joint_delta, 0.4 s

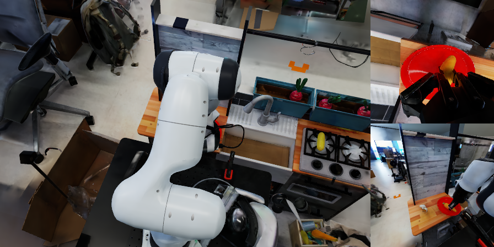R joints 6 57 -6 -129 -21 201 7, 487 49 31, 23 7 -97, -29 96 0, 21. Camera -185 -96 1265, 50 15 -85, 29 -96 0

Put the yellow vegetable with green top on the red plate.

R504511498510503501499479
